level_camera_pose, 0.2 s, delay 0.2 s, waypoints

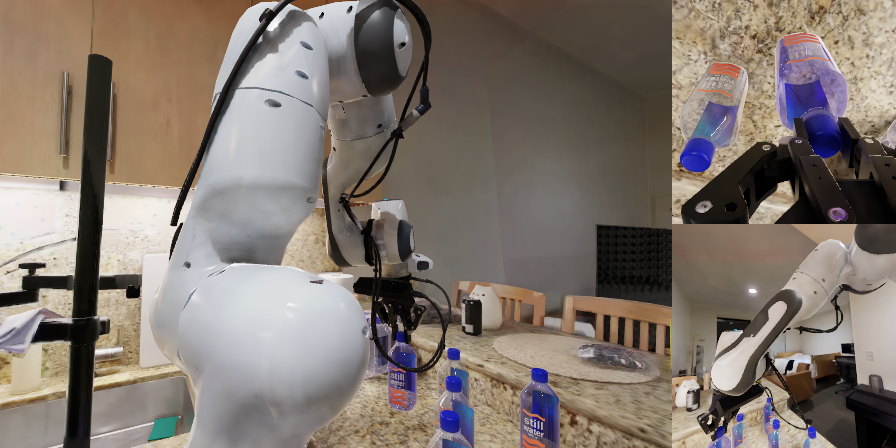R 169 249 836, 16 97 20, -79 0 61, 30. Camera 452, 0 -4 100, 100 -1 0
R542562459516597520421500561030

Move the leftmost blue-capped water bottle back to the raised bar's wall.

R565563479514597520419500559000
